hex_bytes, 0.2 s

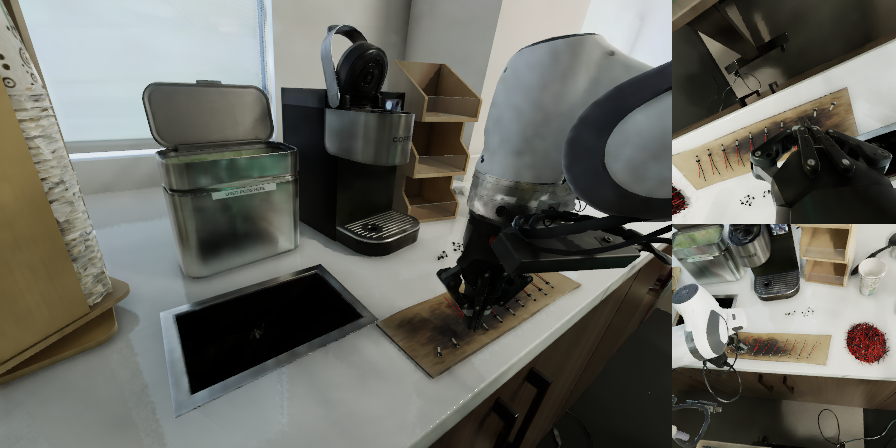R 209 296 329, 0 100 0, -99 0 -14, 4. Camera 331, 2 42 91, 100 -4 0

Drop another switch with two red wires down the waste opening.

78598F7E6800800800FFF
